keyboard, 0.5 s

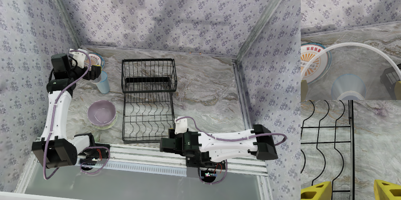R 145 837 299, -2 71 71, 100 0 3, 40. L -288 657 566, 28 46 85, 95 1 -32, 84. Camera 947, 1 87 49, 100 -1 0

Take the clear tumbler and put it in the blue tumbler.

R> x1 L> d8 f6 w26 x15
